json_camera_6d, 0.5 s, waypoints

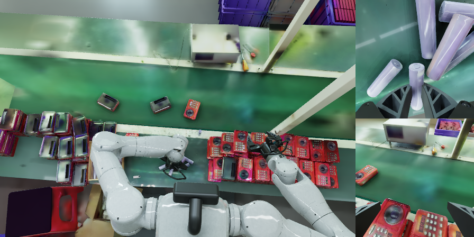R 384 85 1180, -16 -56 81, 98 -19 6, 89. L -30 272 1323, -10 55 83, 92 37 -14, 18. Camera 1366, 0 -33 -94
{"right": {"position": [0.384, 0.085, 1.180], "rotation": [-0.119, -0.806, -0.580, 0.980, -0.189, 0.062], "gripper": 0.089}, "left": {"position": [-0.030, 0.272, 1.323], "rotation": [0.387, -0.748, 0.540, 0.917, 0.375, -0.137], "gripper": 0.018}}

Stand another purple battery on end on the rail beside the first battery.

{"right": {"position": [0.384, 0.085, 1.180], "rotation": [-0.119, -0.806, -0.580, 0.980, -0.189, 0.062], "gripper": 0.089}, "left": {"position": [0.015, 0.177, 1.304], "rotation": [0.492, -0.869, -0.061, 0.830, 0.489, -0.269], "gripper": 0.000}}
